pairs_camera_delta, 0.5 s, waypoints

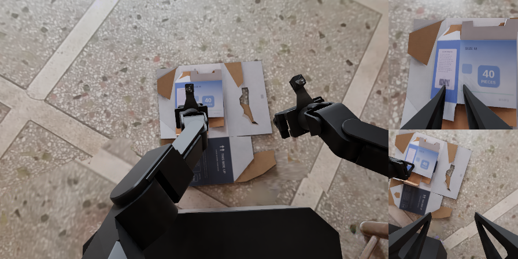R 260 -36 760, -16 -9 98, 92 -36 12, 83. L -16 -68 956, -10 -34 94, 99 -11 6, 33. Camera 950, 4 -24 -97

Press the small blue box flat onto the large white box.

R: position x=+0 y=+0 z=+0 grip=-1 | L: position x=+1 y=+7 z=+4 rotation rx=-1.1 ry=+0.0 rz=+0.0 grip=+1
